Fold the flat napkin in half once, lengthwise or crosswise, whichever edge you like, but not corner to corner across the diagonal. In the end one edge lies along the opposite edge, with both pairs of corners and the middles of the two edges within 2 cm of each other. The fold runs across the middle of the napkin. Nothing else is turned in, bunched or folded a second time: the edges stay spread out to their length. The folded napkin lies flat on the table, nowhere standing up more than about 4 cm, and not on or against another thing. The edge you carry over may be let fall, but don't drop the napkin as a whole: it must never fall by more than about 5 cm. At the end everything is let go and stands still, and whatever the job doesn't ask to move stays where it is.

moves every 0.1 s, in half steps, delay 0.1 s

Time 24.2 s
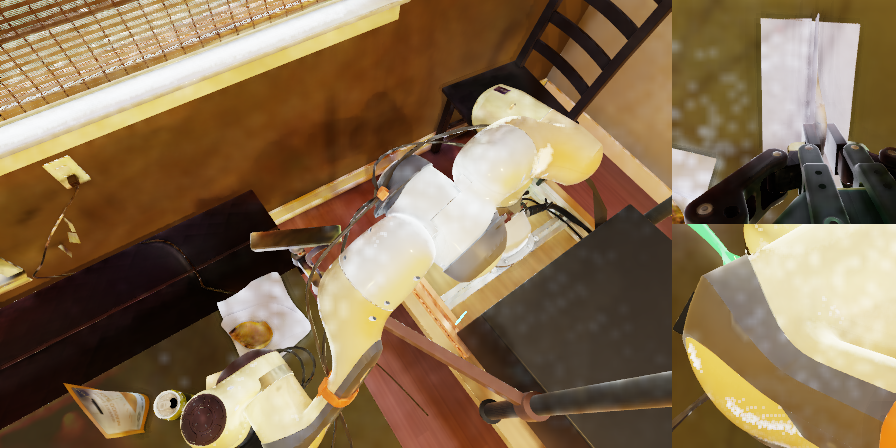C563 R452751251501600500451501413009e538641321

hold
hold
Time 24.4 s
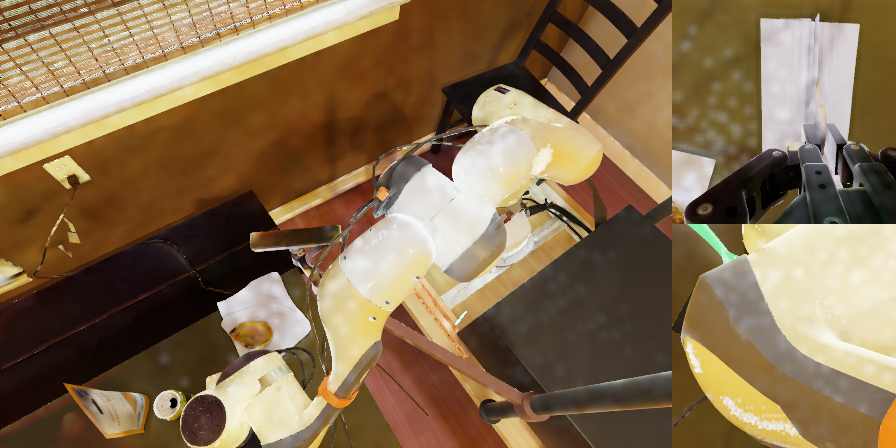C563 R452751251501600500451501413009e538641321

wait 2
R494502491496500503491
R488504478492500503491
R480512467487500506491
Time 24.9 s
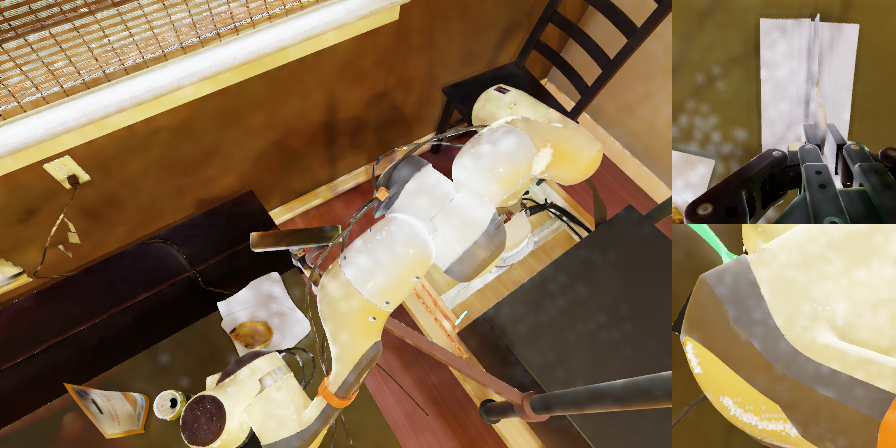C563 R452751250501600500451500413009e537641322

R474520458483500509491
R472530456482500511491
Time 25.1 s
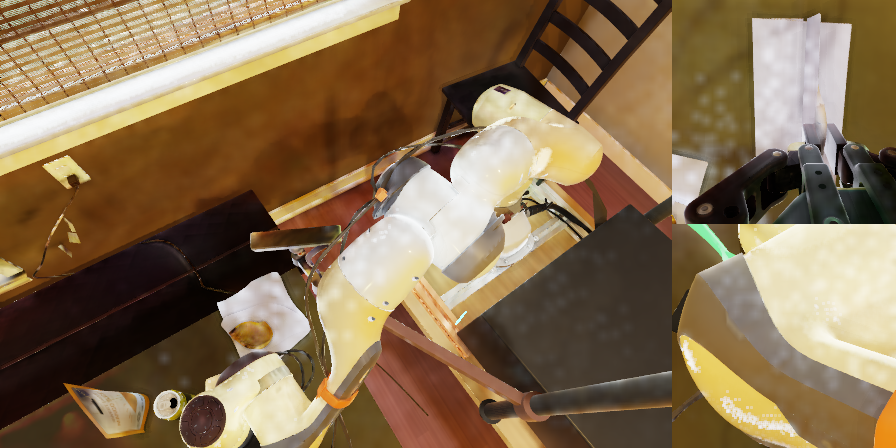C563 R450751248499600497451497413009e537643322

R474538458482500511491
R479536463483500509491
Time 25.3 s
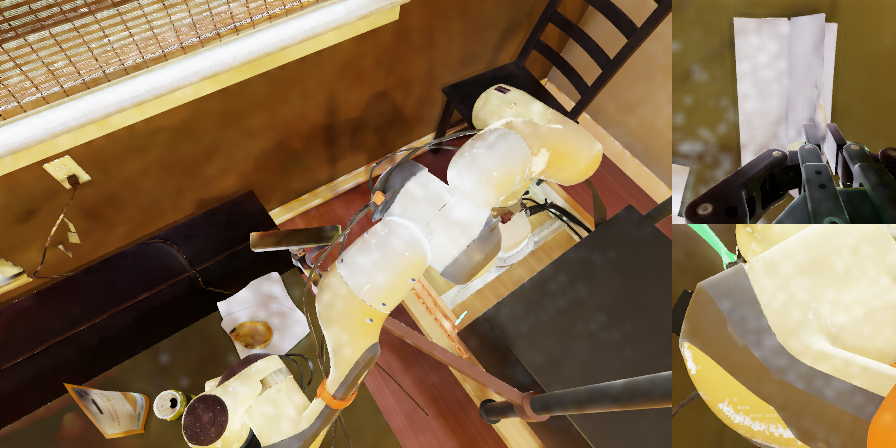C563 R449754245496600494451493413009e536645321

R482530469485500507491
R485518474489500504491
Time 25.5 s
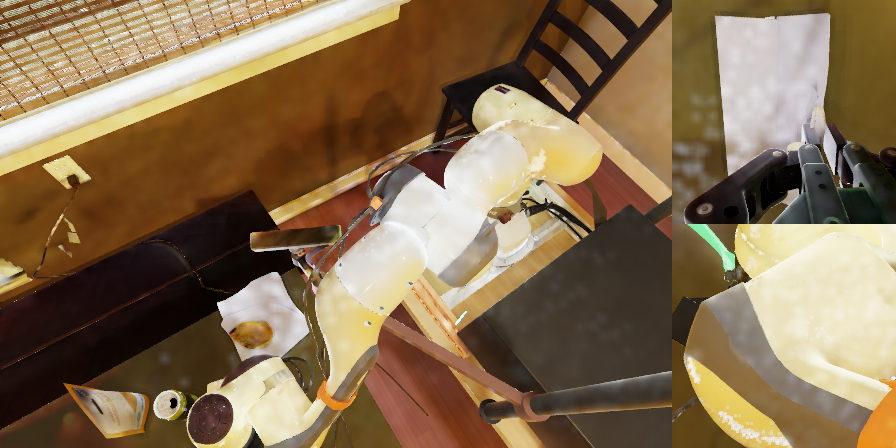C563 R448757244495599492452490413009e536648321

R488510480489500504491
R491500481490500502528
